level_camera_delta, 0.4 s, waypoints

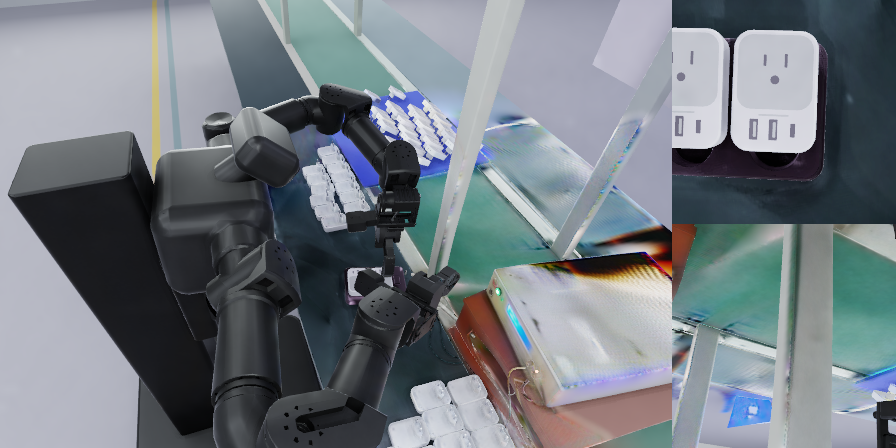R 260 734 583, 61 42 67, 23 -90 36, 0. L 129 899 757, -2 100 -3, -7 3 100, 105. Camera 1002, 0 70 72, 100 0 0

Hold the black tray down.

R500500500499500499500 L502504482503505498499
